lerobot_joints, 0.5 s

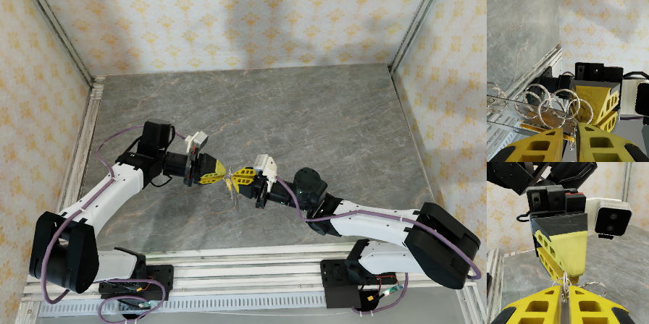R joints 51 69 23 45 -17 4, 195 19 226, 36 93 -2, 93 -36 -8, 3. L joints -17 76 48 -19 71 -46, 216 59 218, -12 -96 -24, 1 -25 97, 8. Camera -170 -3 975, 48 0 -88, -3 -100 -2
{"right_j1.pos": 51.4, "right_j2.pos": 69.3, "right_j3.pos": 23.0, "right_j4.pos": 45.0, "right_j5.pos": -17.3, "right_j6.pos": 3.7, "right_grip.pos": 4, "left_j1.pos": -16.5, "left_j2.pos": 76.4, "left_j3.pos": 47.7, "left_j4.pos": -19.3, "left_j5.pos": 71.4, "left_j6.pos": -45.9, "left_grip.pos": 9}

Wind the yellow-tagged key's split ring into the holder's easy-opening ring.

{"right_j1.pos": 49.7, "right_j2.pos": 70.2, "right_j3.pos": 24.2, "right_j4.pos": 44.6, "right_j5.pos": -19.7, "right_j6.pos": 3.5, "right_grip.pos": 0, "left_j1.pos": -16.4, "left_j2.pos": 75.7, "left_j3.pos": 47.6, "left_j4.pos": -18.7, "left_j5.pos": 72.1, "left_j6.pos": -46.0, "left_grip.pos": 9}
